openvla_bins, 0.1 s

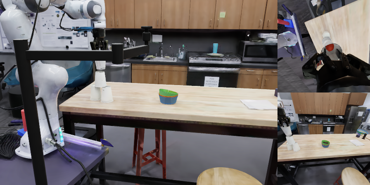R -235 -220 1399, 0 95 30, 51 -26 82, 46. Camera 481, 0 -96 -29

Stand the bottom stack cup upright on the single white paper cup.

128 128 128 128 128 128 136
